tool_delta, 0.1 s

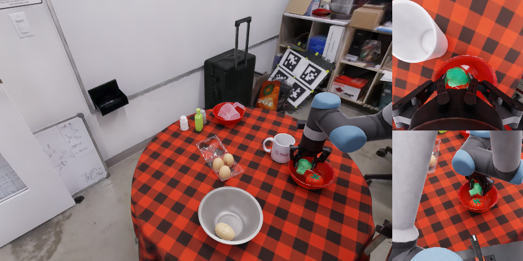R 381 694 626, 0 100 1, 99 0 -17, 51. Camera 748, -3 63 78, 100 5 0

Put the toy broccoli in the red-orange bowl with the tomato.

R499500508500500500460
